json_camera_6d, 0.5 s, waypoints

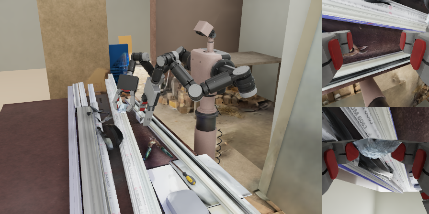R -276 26 2073, -18 96 -20, 97 14 -22, 46. L -106 61 1796, -26 73 63, -25 -68 69, 106. Camera 866, 0 -94 -34
{"right": {"position": [-0.276, 0.026, 2.073], "rotation": [0.185, 0.235, 0.954, 0.966, 0.136, -0.221], "gripper": 0.046}, "left": {"position": [-0.106, 0.061, 1.796], "rotation": [-0.932, -0.024, -0.361, -0.250, -0.681, 0.688], "gripper": 0.106}}

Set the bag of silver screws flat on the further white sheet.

{"right": {"position": [-0.174, 0.096, 1.915], "rotation": [-0.196, 0.241, 0.950, 0.981, 0.052, 0.189], "gripper": 0.045}, "left": {"position": [-0.105, 0.062, 1.794], "rotation": [-0.932, -0.022, -0.362, -0.252, -0.679, 0.690], "gripper": 0.106}}
